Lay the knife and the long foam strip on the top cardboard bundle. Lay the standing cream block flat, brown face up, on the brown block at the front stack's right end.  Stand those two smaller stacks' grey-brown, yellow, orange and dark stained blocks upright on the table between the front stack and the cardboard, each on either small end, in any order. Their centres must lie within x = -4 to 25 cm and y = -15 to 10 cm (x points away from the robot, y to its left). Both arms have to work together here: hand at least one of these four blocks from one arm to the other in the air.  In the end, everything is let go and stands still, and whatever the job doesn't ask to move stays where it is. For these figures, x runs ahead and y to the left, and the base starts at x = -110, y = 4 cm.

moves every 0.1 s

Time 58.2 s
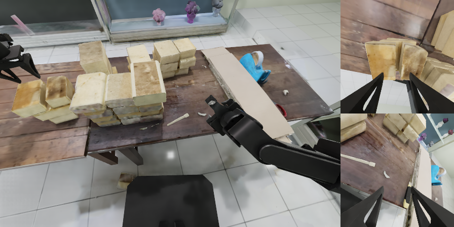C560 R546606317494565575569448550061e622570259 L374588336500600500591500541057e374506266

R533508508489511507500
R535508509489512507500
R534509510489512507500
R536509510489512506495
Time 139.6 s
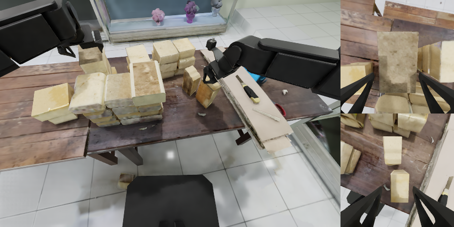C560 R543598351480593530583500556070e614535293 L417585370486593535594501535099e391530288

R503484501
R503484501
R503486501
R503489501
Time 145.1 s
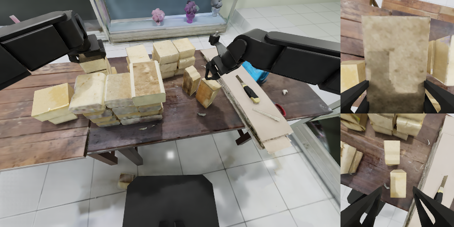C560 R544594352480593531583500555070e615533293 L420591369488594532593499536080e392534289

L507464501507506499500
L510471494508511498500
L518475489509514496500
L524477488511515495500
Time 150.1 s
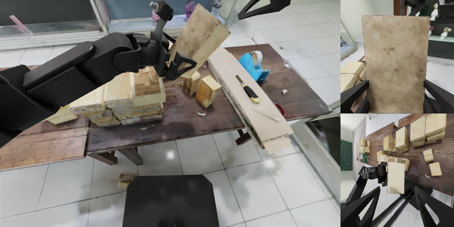C560 R532531335434574514574561529078e622520288 L513557331590527535537497407080e398556285

R497503499
R499502499
hold
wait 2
R490509501500501501500
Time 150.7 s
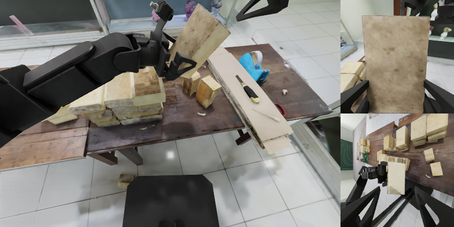C560 R531531336434573515574561528078e621521288 L513557331590527535537497407080e398556285

R482515502
R482515499
R487512500
R491513503e491514507
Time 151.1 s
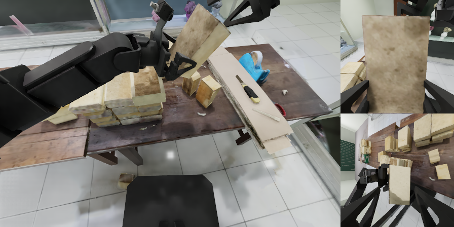C560 R525536336433572515573562528078e618524291 L513557331590527535537497407080e398556285

R490516502e490516508
R491508499
R496502502
R497503503
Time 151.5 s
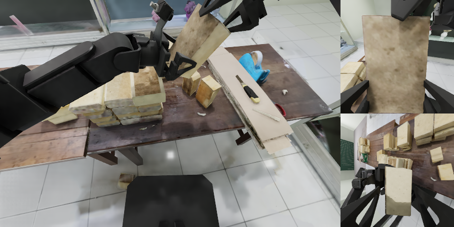C560 R522540336433573513573562528078e615528293 L513557331590527535537497407080e398556285

R495505503
R495507502
R495507503
R496507503
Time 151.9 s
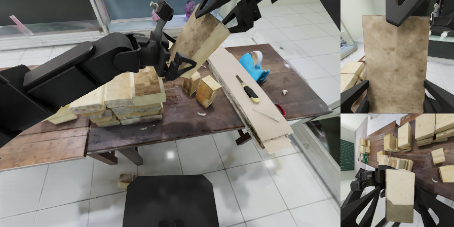C560 R520541336432572514573563528078e614529294 L513557331590527535537497407080e398556285

R497506503
R499505503500501499495
R501504503500501499495
R501504502500501499495
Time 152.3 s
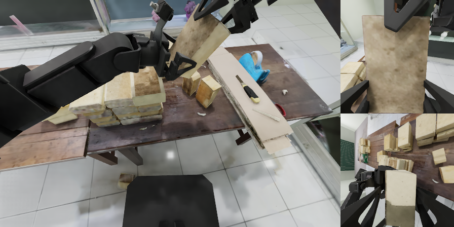C560 R519542336432572514572563528073e614530295 L513557331590527535537497407080e398556285

R501503502500501499495
R501503502500501499495
R501502501500500499495
R501501501500500499495
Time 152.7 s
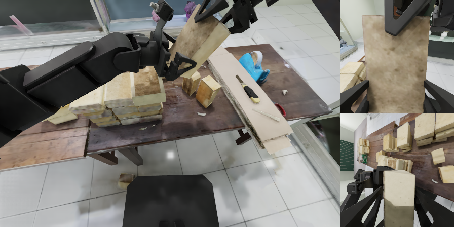C560 R519542337433573514573562528065e614530295 L513557331590527535537497407080e398556285

R500500501500501500495
R500499501500500500495
R500499501500500500495
R500499501500500500495
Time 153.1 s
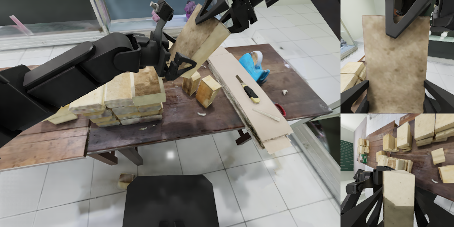C560 R519543337433573514573562528057e614530295 L513557331590527535537497407080e398556285

R500499500500500500495
R500499501500500500495
R500499500500500500495
R500499500500500500495
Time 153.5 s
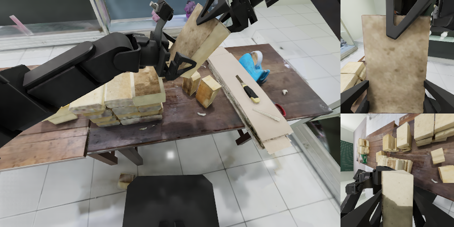C560 R519543337433573514573562528050e614530295 L513557331590527535537497407080e398556285

R499499500500500500495
R500499500500500500495
R499499499500500500495
R500499500500500500495
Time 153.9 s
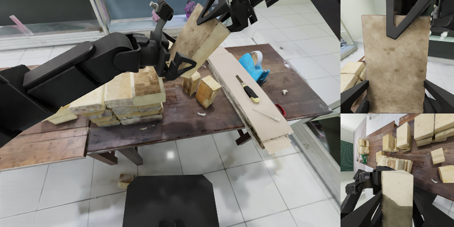C560 R519543337433573514573562528047e614530295 L513557331590527535537497407080e398556285

R499499499500499500508
hold
hold
hold
hold
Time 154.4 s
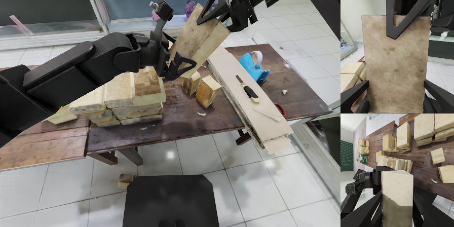C560 R519543337433573514573562528047e613530295 L513557331590527535537497407080e398556285

L500499500500500500520
L500499501500500500520
R506494503 L486495496500500500512
R512488505 L472491492
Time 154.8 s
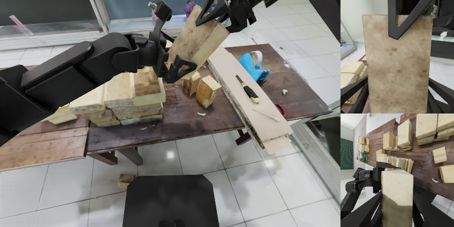C560 R519543336433573512573562529047e613530295 L510557331590528534537497407099e397555284

R514486509 L468491492
R510503512504502495500 L474493497498496501500
R504523513506499489500 L478497500495493502500
R501528509505498489500 L482498500497493502500
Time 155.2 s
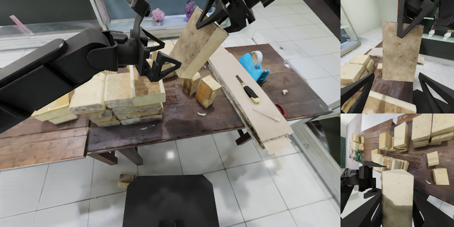C560 R520547339439578515577554534048e613528296 L500556330586531540544494410099e389552278

R499527509504498490500 L483499502496493502500
R495528510506497490500 L485502504494491502500
R493532509505497489500 L485501506495490503500
R493533508505498489500 L485502504494491503500
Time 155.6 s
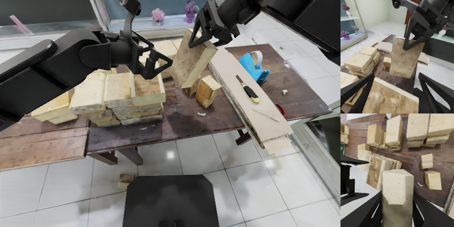C560 R518558341449584518581541541048e609527298 L494558333580538547555490417099e387551276

R494534509505498489500 L485501505494491502500e497503495
R494533509504497489500 L485501506495491503500e498503495
R495534510504497489500 L485503506495490502500
R495535511505497488500e481510511 L486501506495491502500
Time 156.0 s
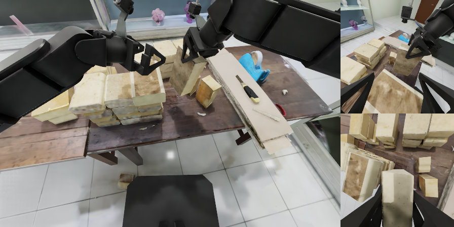C560 R515572345463590524584521550048e602528303 L487560336569547555568484428099e386551274

R495534510505498489500e481512510 L486502506494491503500
R493538506503497490500 L484501508494490503500
R496542505504497488500 L485499508495490503500
R497537506504498489500 L486498508496491503500
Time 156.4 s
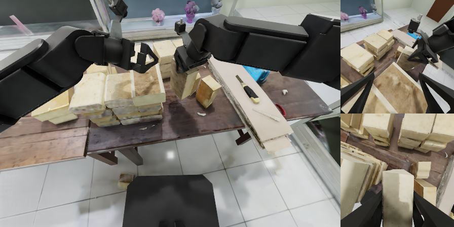C560 R511585347476592530583504556048e594532307 L480565339558557558579479442099e386551274

R498537504501499494500 L487496509496491503500
R501539503 L485495511496490503500
R506537503499503499500 L488494510497492503500
R506535502 L485498511495490504500
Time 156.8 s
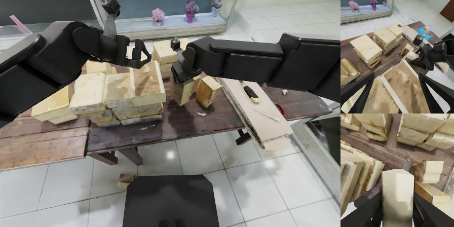C560 R510599348478593531583501556048e590538308 L473566342546565560587479456099e386550276

R502531502e497524495 L481499514494487504500
R503527501e498521495 L481499516493486504500
R503523500 L479501517493485505500
R503508504 L476502519493486505500
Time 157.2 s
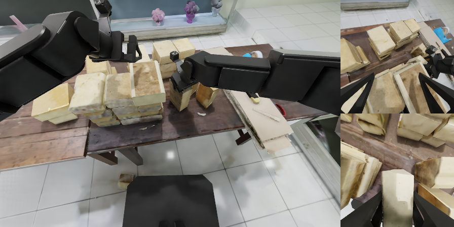C560 R510608347479593530582500557048e589544306 L464570346529575559595480478099e388547279

R503502504 L473505520493487504500
R503501503 L479502518496490503500e503496505
R503501503 L477503517496491503500e502498503
R503501503 L476506518495491502500
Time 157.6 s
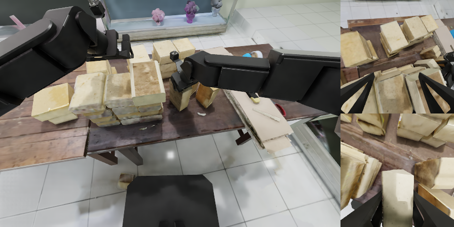C560 R510608348479593530582500557048e589544307 L455574351518582555598484492099e388545280

R503502503 L468507521495488503500
R503501502 L465507522495488503500
R502501501 L466505523496489504500
R502501500 L465507521495488504500
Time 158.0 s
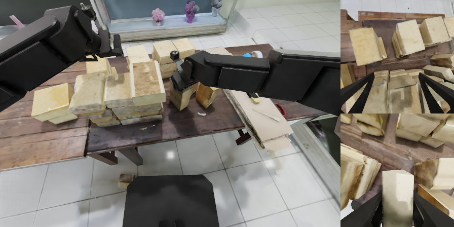C560 R511608348479593531583500556048e589544306 L444579356509586550599487506099e388545281

L477501515497492502500
L477501516497492502500
L473503518496491503500
L467505520496490504500
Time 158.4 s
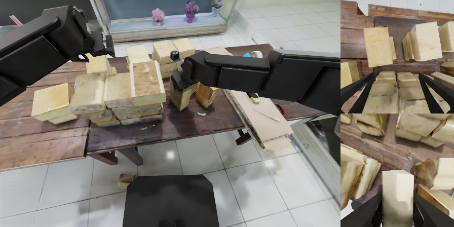C560 R511608348479593531583500556048e589544306 L432584361498590543598492520099e388543282

L479502515497493502500
L484500513498494502500
L487499513498495502500e504488509
L487498513499495502500e504487509
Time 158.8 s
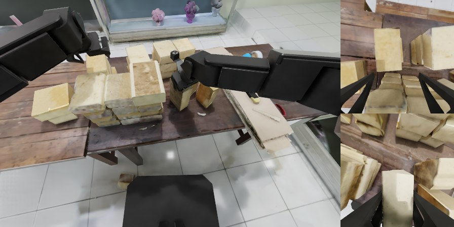C560 R511608348479593531583500556048e589544306 L425587365492592538596496528099e389541284

L487496512499496501500
L490496510499497501500
L493496509500497501500
L496495509500498500500
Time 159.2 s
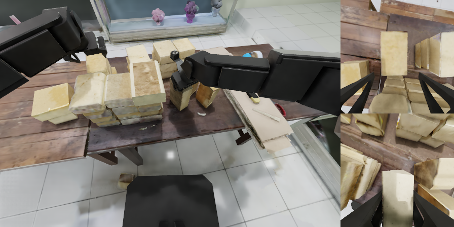C560 R511608348479593531583500556048e589544306 L421589367489593536595499532099e390539285

L496495509500498500500
L494494509500497501500
L495494508
L498493507
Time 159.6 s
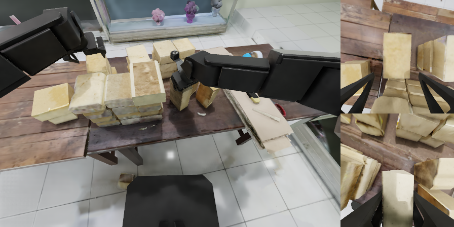C560 R511608348479593531583500556048e589544306 L418590368487593534594500535099e391539286

L500492506e501490504
L501491505e501490504
L499489505
L499490505
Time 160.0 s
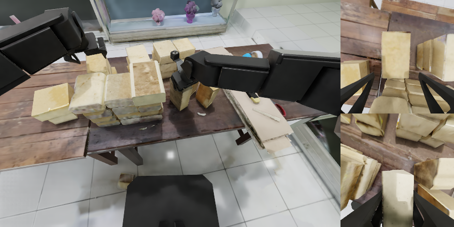C560 R511608348479593531583500556048e589544306 L419590368488594533594499534099e391538287

L499490505
L499492504
L499495502
hold
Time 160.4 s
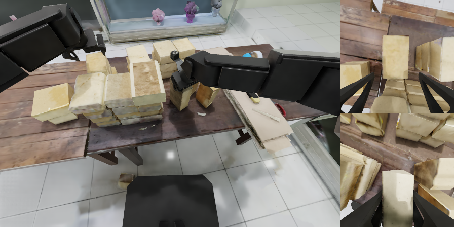C560 R511608348479593531583500556048e589544306 L419588369488593535594499534099e391537287

hold
hold
R499500500500500500523 L495509509
R499500500500500500523 L490519518
R500487500500500500514 L490528514
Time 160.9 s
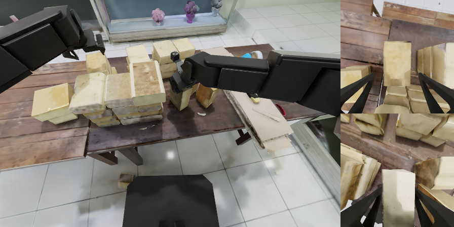C560 R511609348480593530583500555069e589544306 L416590374487592537594500534099e392538288

R500474501 L496532506498499499500
R497467502 L499527498497500499500
R496462505503498502500 L501519494496500499500
R498468503502499502500 L503509496
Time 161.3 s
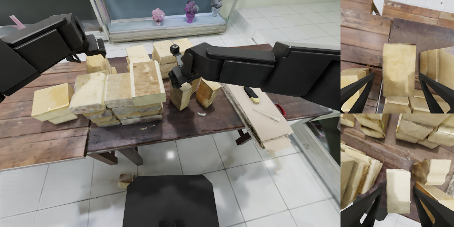C560 R511602348480593530583500555069e589541307 L414596375487592536594500534099e394540289

R499480501 L504507497
R499482501 L504507497
R499481501 L504507497
R499478502 L503507497
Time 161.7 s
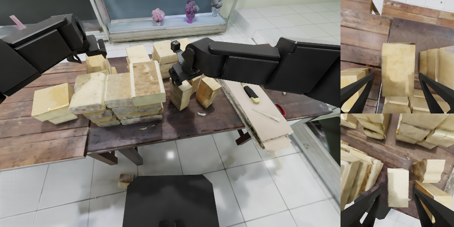C560 R511598348480593529583500555069e590539307 L415596375487593535594500534099e394540289

R498479502 L502505497
R499481502 L500503498
R499482502
R500481502
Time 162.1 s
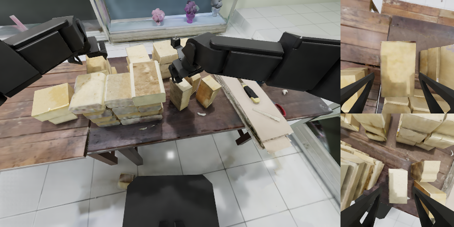C560 R511595348480593529583500555069e590537308 L415597375488593535594500534099e395541289

R499484501
R499487501
R499489501
R499490501
R499490501
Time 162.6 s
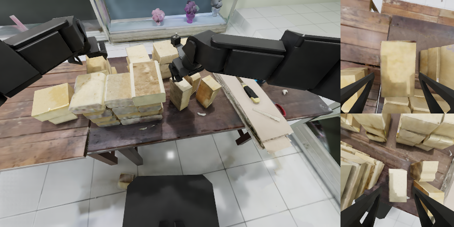C560 R511594348480593530583500555069e590536308 L415597375488593535594500534099e395541289

R499490501
R500491501
R500495500
hold
